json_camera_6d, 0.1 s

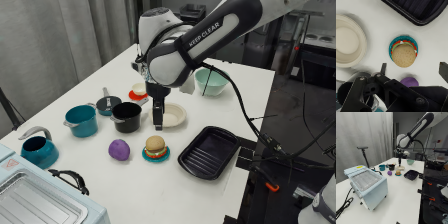R -26 27 797, 2 77 64, -2 64 -77, 87. Camera 682, 0 -78 -62
{"arm": {"position": [-0.026, 0.027, 0.797], "rotation": [1.000, 0.002, -0.029, -0.023, 0.642, -0.766], "gripper": 0.087}}

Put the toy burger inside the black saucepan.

{"arm": {"position": [-0.039, 0.045, 0.823], "rotation": [1.000, 0.008, -0.011, -0.013, 0.627, -0.779], "gripper": 0.087}}
